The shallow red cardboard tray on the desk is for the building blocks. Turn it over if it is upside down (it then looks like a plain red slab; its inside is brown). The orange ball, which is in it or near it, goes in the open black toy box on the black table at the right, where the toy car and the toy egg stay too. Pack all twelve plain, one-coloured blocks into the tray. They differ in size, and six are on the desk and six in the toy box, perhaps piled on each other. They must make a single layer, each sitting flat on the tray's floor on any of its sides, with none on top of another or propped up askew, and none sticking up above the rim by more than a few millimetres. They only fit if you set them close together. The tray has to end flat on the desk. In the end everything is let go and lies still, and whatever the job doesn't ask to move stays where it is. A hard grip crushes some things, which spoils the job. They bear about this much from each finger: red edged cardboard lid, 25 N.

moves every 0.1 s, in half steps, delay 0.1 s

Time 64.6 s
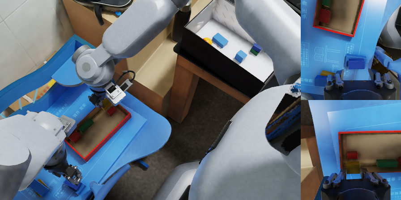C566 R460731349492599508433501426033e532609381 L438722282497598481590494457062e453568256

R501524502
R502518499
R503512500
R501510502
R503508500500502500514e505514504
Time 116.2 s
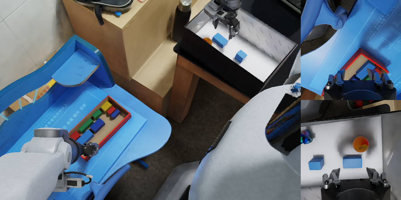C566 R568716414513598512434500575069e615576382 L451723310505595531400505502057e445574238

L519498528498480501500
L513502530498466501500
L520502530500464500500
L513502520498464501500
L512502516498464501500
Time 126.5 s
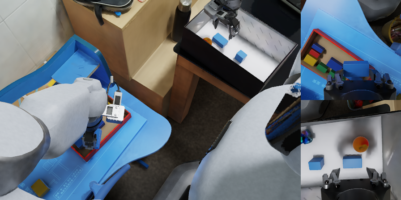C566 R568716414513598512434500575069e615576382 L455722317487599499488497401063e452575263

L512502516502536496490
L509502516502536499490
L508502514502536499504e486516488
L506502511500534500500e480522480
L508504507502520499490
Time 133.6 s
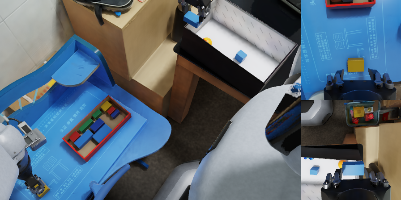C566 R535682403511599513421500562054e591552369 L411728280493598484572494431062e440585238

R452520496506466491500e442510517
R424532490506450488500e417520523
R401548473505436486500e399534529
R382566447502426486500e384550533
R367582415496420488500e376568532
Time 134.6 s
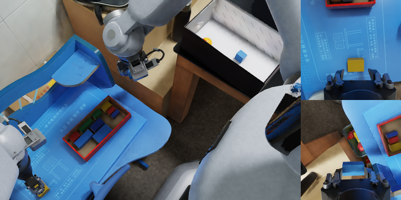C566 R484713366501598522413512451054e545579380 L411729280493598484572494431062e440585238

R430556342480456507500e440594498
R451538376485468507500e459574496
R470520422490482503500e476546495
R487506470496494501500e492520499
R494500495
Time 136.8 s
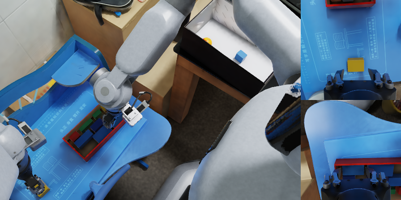C566 R471735335492599508433501426062e531610380 L411729280493598484573494431062e440585238

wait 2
R499488498
R497476500
R500448507
R507426512
R530424533501504502478
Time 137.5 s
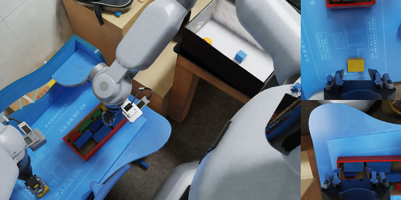C566 R472728336493599508433501426061e534606382 L411729280493598484573494431062e440585238

R555432549501506502478e582460541
R569440558500510500485e597464542
R568442556501510502500
R571442559501512502500
R572444558501512502500
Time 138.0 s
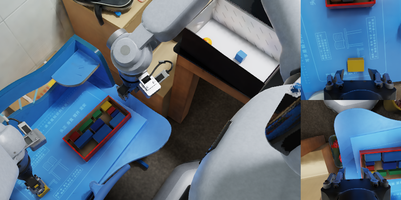C566 R486711349492599509427500432040e556595390 L411729280493598484573494431062e440585238

R571444559501512502500
R572444558500512500500
R571444559503512500500e610468499
R569444561503512500500e610470489
R571442559501512502500
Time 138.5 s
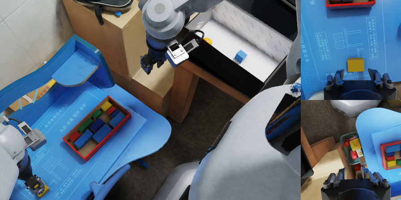C566 R504697365492599511420501440040e585589393 L411729280493598484573494431062e440585238

R569444561501514502500
R569444558501514502500
R568444559501514502500e607510471
R566444560501514502500e599516467
R569442563501512502500
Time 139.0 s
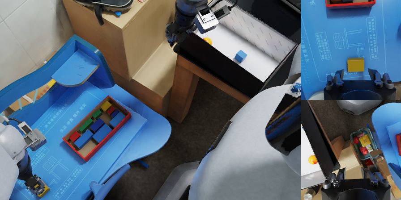C566 R523682381493599513413501450040e613591388 L411729280493598484573494431062e440585238

R561448557501514504500
R553452553502514503500e563476457
R540464540503512500500e537468466
R527476529503512500500
R513492513
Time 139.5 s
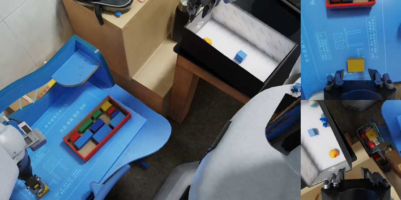C566 R536671393494599515409500459040e630593380 L411729280493598484573494431062e440585238

R502498503
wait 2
R500502503e502500499
R499512508e500494497
R501528517503500500500e499486496
R505542524507500500500e498476494
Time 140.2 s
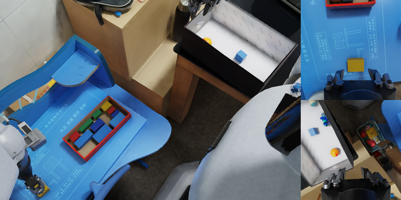C566 R536672395493598516408500461040e631592379 L411729280493598484573494431062e440585238

R509552526509498498500e496468491
R516560528509496498500e494464489
R527566532509496498500e495460486
R537570532509494498500e494454482
R549572528509492498500e493452480
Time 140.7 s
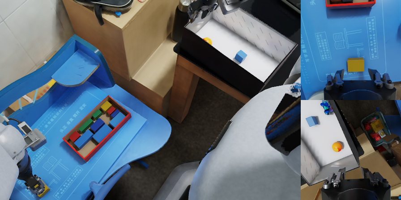C566 R539686404491597524409502458040e629583377 L411729280493598484573494431062e440585238

R563570523508490497500e493452478
R574566514504486495500e493452475
R581562504501484494500e492452473
R590556492498486494500e493454470
R595550480494486495500e494456469
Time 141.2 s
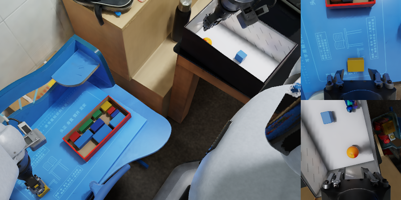C566 R554702408489595528416506446040e628571370 L411729280493598484573494431062e440585238

R595542470492486496500e496458468
R594536461489488496500e497464470
R588528453488490497500e497468472
R577520456489492499500e498472474
R564514459490494497500e499478478
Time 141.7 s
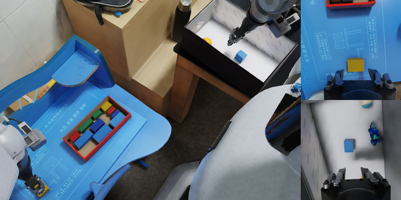C566 R576712399488598518424502435040e627562363 L411729280493598484573494431062e440585238

R547508466493496498500e498484484
R526504478494498499500e498490491
R511502491e499496496
R504500499
hold
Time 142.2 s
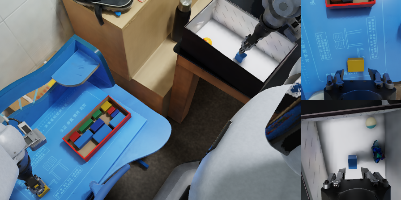C566 R584713393488598512426499433040e626559360 L411729280493598484573494431062e440585238

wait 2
L498512497
L498524494
L500536493
L501538494
L500530497
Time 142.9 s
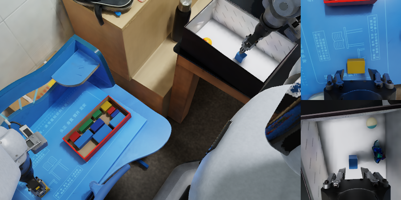C566 R584713393488598513426500433040e626558360 L411734279493598484573494432062e439588239

L501520502
L501508504500500500478
L501502504500500500478e503496510
L501500504500500500485
L500498503500502500493
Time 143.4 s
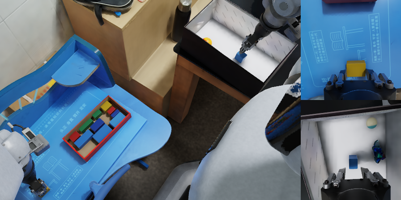C566 R584713393488598513426500433040e626558360 L411737279493598483573494432047e438591240

L501498502500502500493
L501500502500500500493
L498492501
L498486501
L500468503
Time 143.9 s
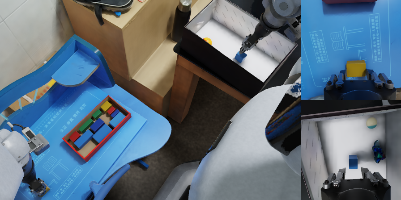C566 R584713393488598513426500433040e626558360 L411736279493598484573494432047e439589240

L501456502
L513450513502510499490
L524452522502520499490
L541468534502530499504
L550484542502536499500
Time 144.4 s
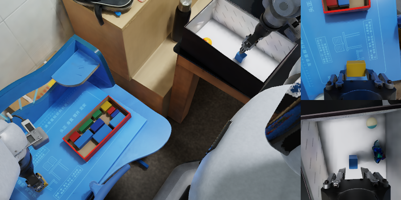C566 R584713393488598513426500433040e626558360 L413726283492599485566494425047e441582240

L557494545500538497490
L554492544502538499490
L552492546503538498504
L554492544502540496500
L554492544502540499490
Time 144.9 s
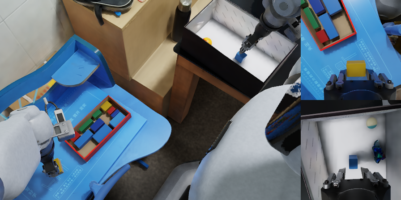C566 R584713393488598513426500433040e626558360 L426724294489599490537495407047e445577246

L554492544502538499490
L553494543502538499504
L547494542502536499500
L531496524502522499490e498504501
L521498517502524499490e493508490
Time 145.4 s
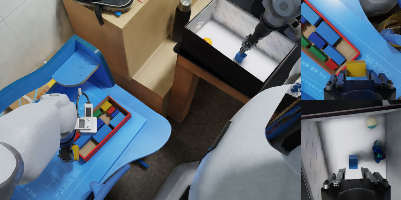C566 R584713393488598513426500433040e626558360 L438722304487599496505496400047e448575253

L525502516500532497504
L528504517500536497500
L520502513503538498490
L514502509502538499490e492506486
L512502506502536499504e489510483
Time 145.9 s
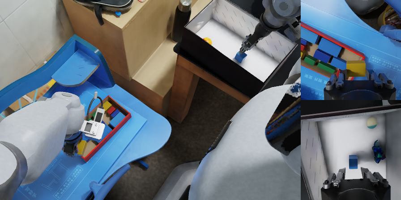C566 R584713393488598513426500433040e626558360 L443722309488599501474498404047e448575253

L519504508502536496500
L518504507500534497490
L510502503499520498490
L508502504500520500504e491510489
L509502508502530499500e489512486
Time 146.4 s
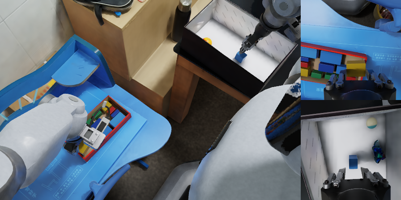C566 R584713393488598513426500433040e626558360 L446723311490599505448499415047e447576251

L514504505500522497490
L509504506502518499490
L512504506502522499504
L510504500499512498500
L505502496499502498490e495508494
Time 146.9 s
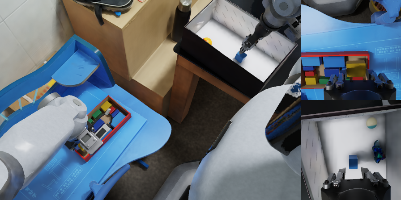C566 R584713393488598513426500433040e626558360 L447723313492599509432501427047e446577250

Le494508492
L502502499500500500504
hold
L502502499500500500490
hold
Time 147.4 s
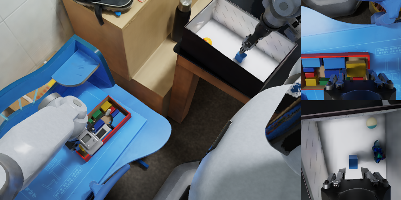C566 R584713393488598513426500433040e626558360 L448723312492599508432501427047e445578249

L500500500500500500504
hold
L500500500500500500490
R498508501 L500512500
R498514501 L500522500500500500504
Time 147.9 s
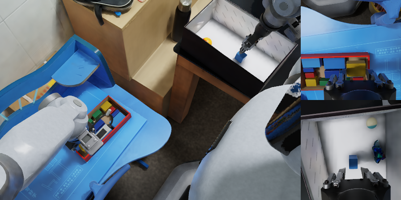C566 R584713393488599513426500433040e626559361 L448724312492599508432501427047e445578250

R497522500 L500528500
R497526500 L498530501500500500490
R497522500 L499524498
R498518501 L499524498500500500504e489528499
R498518501 L500528500e486532498
